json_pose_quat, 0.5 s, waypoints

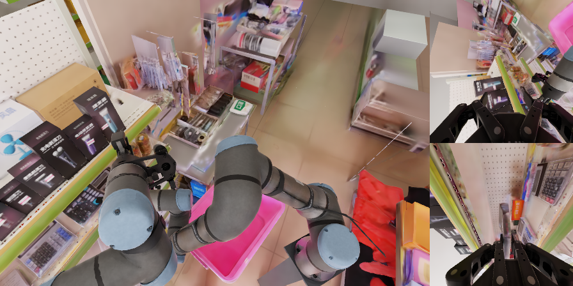R 470 347 444, 42 91 -5, -8 -2 -100, 19. L 421 175 703, 84 -2 -53, -53 1 -84, 86. Camera 16 107 1186, 56 -26 -79, -42 -91 0
{"right": {"position": [0.470, 0.347, 0.444], "rotation": [0.678, -0.701, 0.179, -0.128], "gripper": 0.019}, "left": {"position": [0.421, 0.175, 0.703], "rotation": [0.337, -0.614, 0.625, -0.345], "gripper": 0.086}}

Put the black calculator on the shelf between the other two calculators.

{"right": {"position": [0.519, 0.402, 0.384], "rotation": [0.632, -0.738, 0.221, -0.082], "gripper": 0.000}}
